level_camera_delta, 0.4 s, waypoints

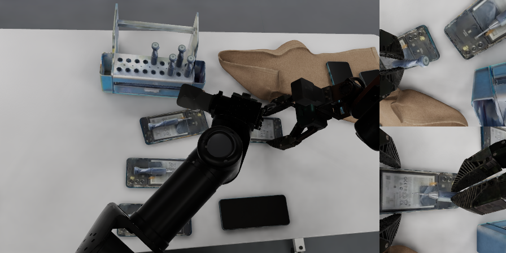R 338 882 387, -53 85 0, 0 0 100, 74. L 263 824 390, 33 87 36, 25 -45 86, 13. Camera 889, 14 91 39, 99 -15 0

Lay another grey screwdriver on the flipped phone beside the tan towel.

R500500500500500500481 L514518496491491488487
